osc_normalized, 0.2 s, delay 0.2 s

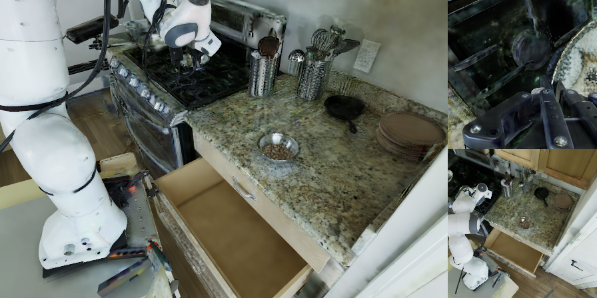R 475 469 135, 10 51 -85, 18 83 52, 7. Camera 160 -483 586, 31 66 -68, 91 -42 0

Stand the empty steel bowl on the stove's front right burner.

[-0.001, -0.003, -0.001, 0.004, 0.004, 0.002, 1.00]
